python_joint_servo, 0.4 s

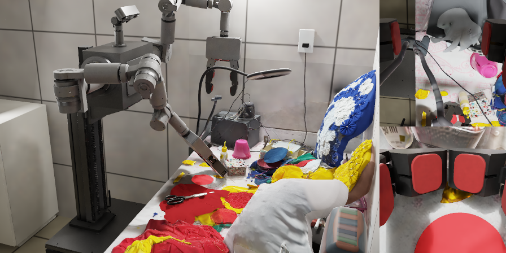R joints 2 102 117 90 7 -30 -47, 472 56 7, 46 43 -78, 69 -72 1, 1. L joints -79 108 -79 90 -21 83 -84, 354 436 289, -1 -3 -100, 100 3 -1, 106. Camera 939 -1679 890, -32 88 -34, 94 34 0
right.servo_j([0.040, 1.774, 2.044, 1.570, 0.122, -0.531, -0.817])
right.gripper.move(0.001)
left.servo_j([-1.373, 1.880, -1.382, 1.578, -0.368, 1.448, -1.464])
left.gripper.move(0.106)

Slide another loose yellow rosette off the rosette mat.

right.servo_j([0.028, 1.793, 2.060, 1.575, 0.126, -0.531, -0.853])
right.gripper.move(0.000)
